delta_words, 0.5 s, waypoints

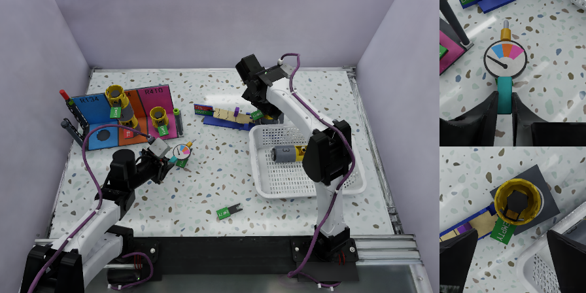R 156 812 612, 36 78 51, 77 5 -63, 85. L -163 865 425, 60 38 71, 76 1 -65, 18. Camera 967, 0 87 49, 100 0 0

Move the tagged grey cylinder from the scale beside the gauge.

R right 12 down 2 near 5 tipnear 1 tipright 3 open 1 L close 18
